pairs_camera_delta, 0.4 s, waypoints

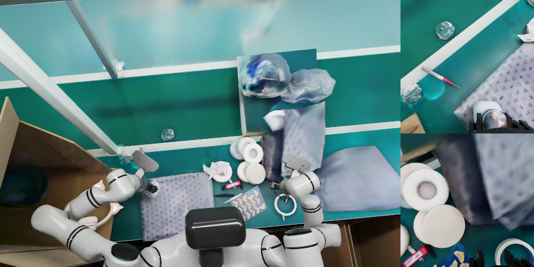R 317 228 1164, 0 24 97, 93 35 -9, 41. L -202 206 1143, 11 20 97, 82 54 -20, 40. Camera 1272, -1 -34 -94

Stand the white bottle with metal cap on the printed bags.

R: position x=+1 y=+39 z=+19 rotation rx=-5.5 ry=+1.3 rz=+3.5 grip=-1 | L: position x=+0 y=+0 z=+0 grip=-40
